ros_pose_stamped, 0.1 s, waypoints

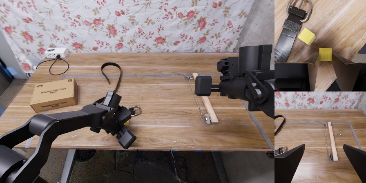R 342 -241 258, 77 0 -64, -1 -100 -2, 86. L 290 98 21, 26 -32 -91, -75 -66 2, 22. Camera -45 27 636, 68 1 -73, 1 -100 -1
right_pose: {position: {x: 0.3415, y: -0.2415, z: 0.2576}, orientation: {x: -0.905, y: 0.008, z: -0.425, w: 0.005}}
right_gripper: {position: 0.0857}
left_pose: {position: {x: 0.2900, y: 0.0975, z: 0.0211}, orientation: {x: 0.892, y: -0.400, z: 0.188, w: 0.096}}
left_gripper: {position: 0.0217}

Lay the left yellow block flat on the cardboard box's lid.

right_pose: {position: {x: 0.3413, y: -0.2415, z: 0.2584}, orientation: {x: -0.906, y: 0.005, z: -0.424, w: 0.007}}
right_gripper: {position: 0.0859}
left_pose: {position: {x: 0.2895, y: 0.0977, z: 0.0348}, orientation: {x: 0.893, y: -0.397, z: 0.187, w: 0.094}}
left_gripper: {position: 0.0142}
